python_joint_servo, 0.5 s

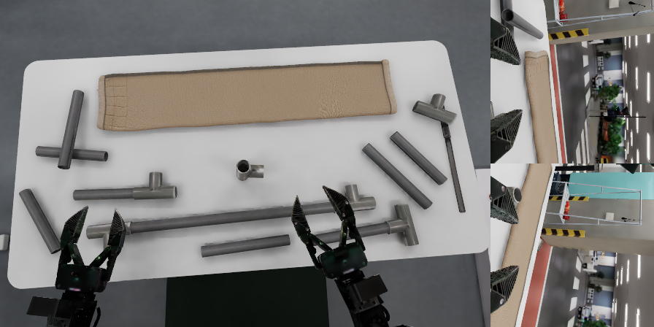R joints 35 -12 10 -131 2 6 5, 404 -114 179, 94 33 -12, 34 -94 8, 55. L joints 41 15 14 -116 19 -9 -12, 382 327 125, 98 -12 -14, -12 -99 0, 58. Camera 318 39 842, 22 -3 -97, -2 -100 3
right.servo_j([0.604, -0.208, 0.172, -2.286, 0.041, 0.100, 0.083])
right.gripper.move(0.055)
left.servo_j([0.710, 0.261, 0.246, -2.029, 0.333, -0.160, -0.215])
left.gripper.move(0.058)

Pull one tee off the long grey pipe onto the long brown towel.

right.servo_j([0.473, -0.429, 0.125, -2.394, -0.126, 0.458, 0.302])
right.gripper.move(0.053)
left.servo_j([0.748, 0.547, 0.391, -1.989, 0.510, -0.016, -0.510])
